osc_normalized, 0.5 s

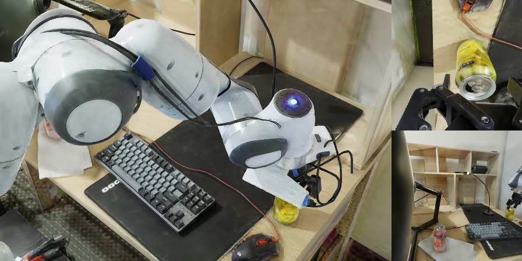R 616 -257 110, 25 2 -97, -9 100 0, 89. Camera -80 -572 995, 54 48 -69, 66 -75 0

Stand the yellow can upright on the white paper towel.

[-0.002, 0.000, -0.002, 0.000, 0.000, 0.000, -1.00]
